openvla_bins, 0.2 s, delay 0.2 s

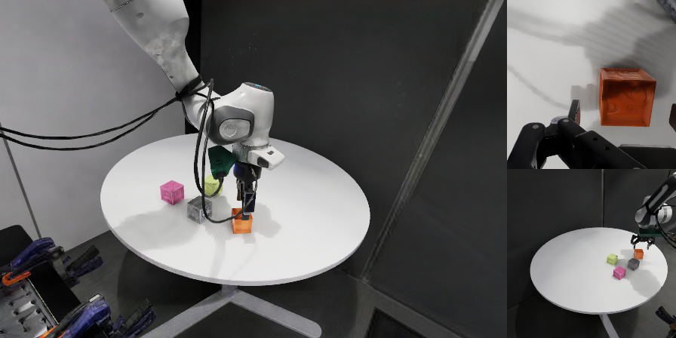R -32 117 739, -12 88 46, -19 -48 86, 84. Camera 522, 11 -88 -47

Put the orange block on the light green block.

127 132 130 127 128 129 255
